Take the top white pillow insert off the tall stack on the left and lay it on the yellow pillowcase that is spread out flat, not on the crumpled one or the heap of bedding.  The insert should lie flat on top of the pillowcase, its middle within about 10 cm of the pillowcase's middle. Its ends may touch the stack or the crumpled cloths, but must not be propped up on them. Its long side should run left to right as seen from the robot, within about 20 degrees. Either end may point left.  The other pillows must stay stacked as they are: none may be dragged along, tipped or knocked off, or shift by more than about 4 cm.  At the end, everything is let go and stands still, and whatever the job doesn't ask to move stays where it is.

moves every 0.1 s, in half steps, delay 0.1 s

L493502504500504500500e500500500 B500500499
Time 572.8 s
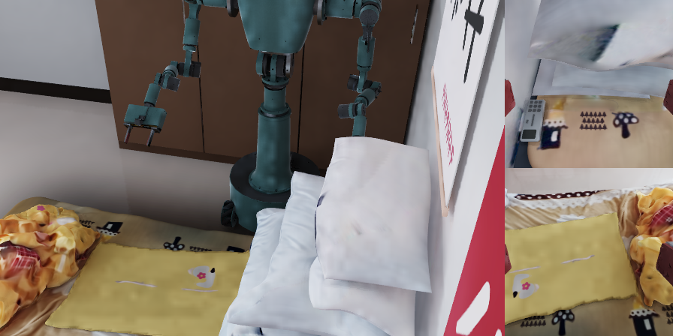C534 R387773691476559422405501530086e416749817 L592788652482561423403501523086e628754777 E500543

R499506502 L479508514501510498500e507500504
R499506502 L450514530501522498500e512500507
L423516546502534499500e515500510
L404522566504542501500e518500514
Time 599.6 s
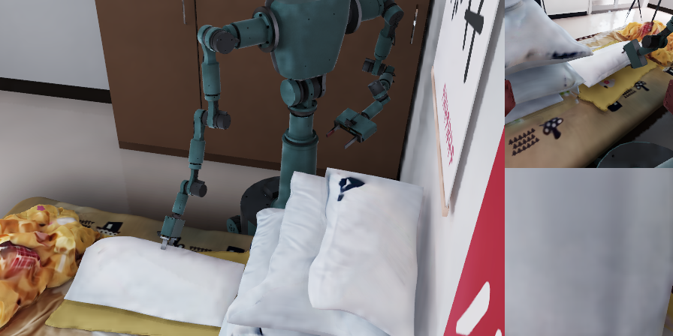C534 R410874644471573439512566574080e454755711 L582777704426531441436493577086e651753818 E475543

R502508504504500498500
R502510504506500499500
R502510504
R502508504504498500500
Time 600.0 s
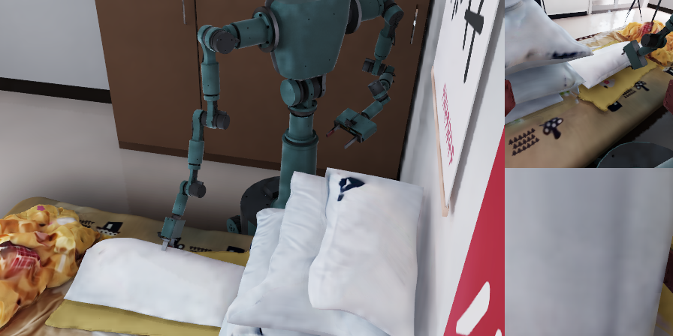C534 R411876645471576442513564576080e452754710 L582777704426531441436493577086e651753818 E475543

R502504502
hold
hold
hold
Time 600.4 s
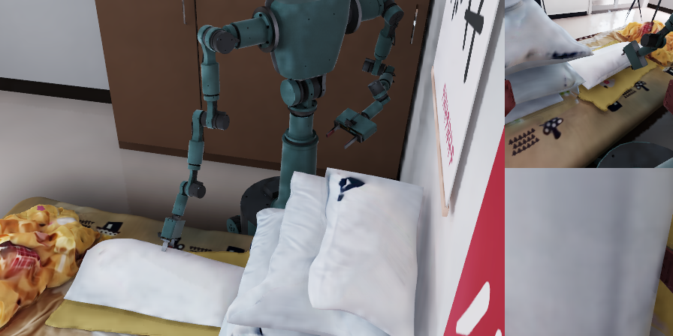C534 R411877645472577443513562577080e452754710 L582777704426531441436493577086e651753818 E475543

R503502512500500500506
R506500525500500500506
R508500527
R506502527
R507482535
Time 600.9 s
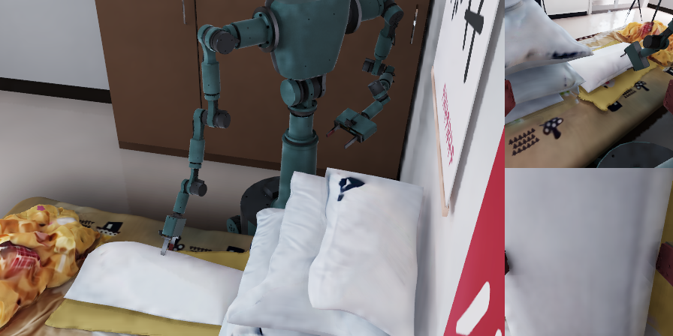C534 R411877648471576442513563577086e454754714 L582777704426531441436493577086e651753818 E475543

R510462545498500500500
R512428547486500503500
R510398539475500506500
R507392529473500505500
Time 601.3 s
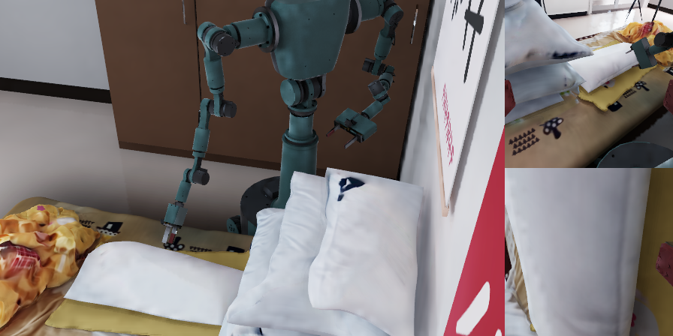C534 R413864655470571436512569571086e459751730 L582777704426531441436493576086e651753819 E475543

R506396521475500506500
R503442510488500503500
R501486506
hold
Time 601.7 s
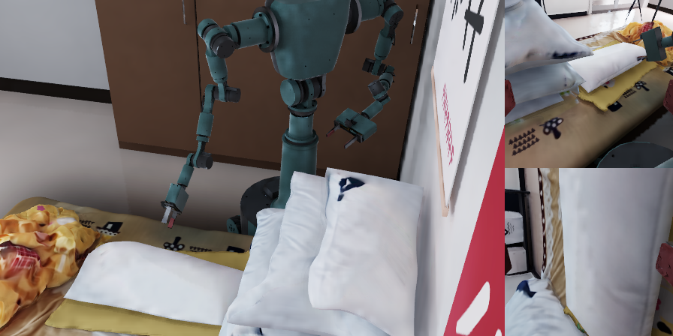C534 R413848659468561427509579561086e462744746 L582777704426531441436493577086e651753818 E475543

hold
hold
hold
hold
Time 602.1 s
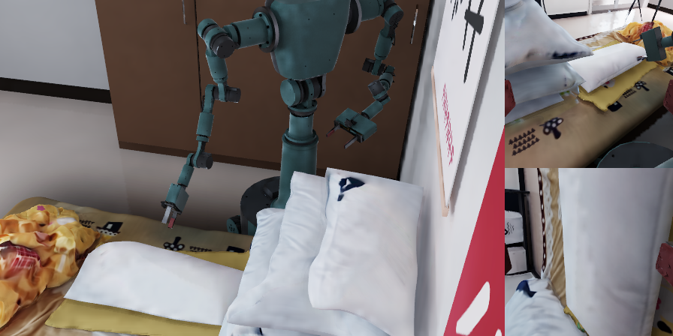C534 R413848659468561427509578561086e462744746 L582777704426531441436493577086e651753818 E475543

hold
hold
hold
hold
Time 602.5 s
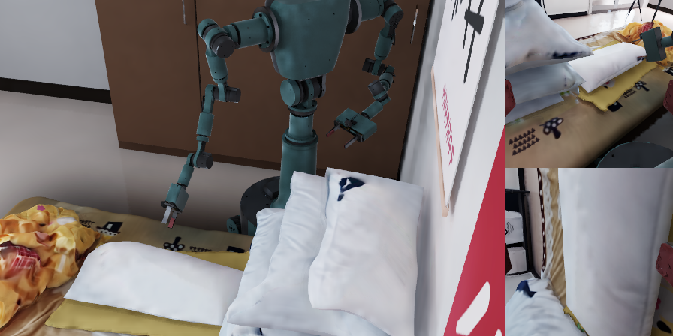C534 R414848659468561427509578561086e462744746 L582777704426531441436493577086e651753818 E475543

hold
hold
hold
hold
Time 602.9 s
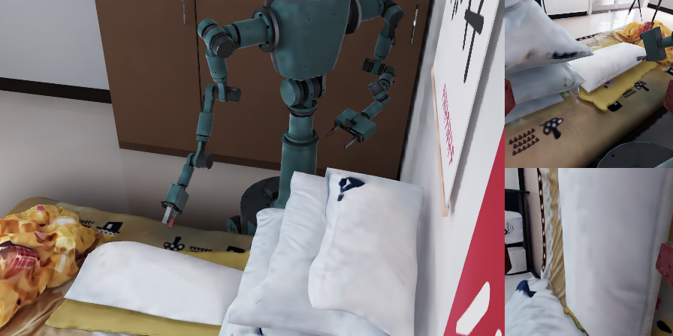C534 R414848659468561427509578561086e462744746 L582777704426531441436493577086e651753818 E475543

done
